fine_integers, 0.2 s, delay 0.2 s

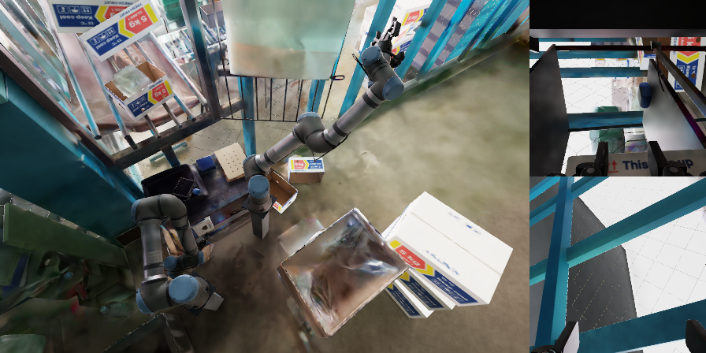R -207 -1051 1415, 30 -91 28, 47 -11 -88, 87. L 212 9 414, -7 -99 -8, 0 8 -100, 36. Camera -371 214 2070, 27 -41 -87, -84 -54 0
-20728,-105077,141530,785,15999,-19887,8750,21212,921,41377,-734,-22782,20932,3612

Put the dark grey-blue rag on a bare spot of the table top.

-19299,-105910,139760,848,16314,-19302,8757,21213,927,41373,-737,-22780,20929,3630
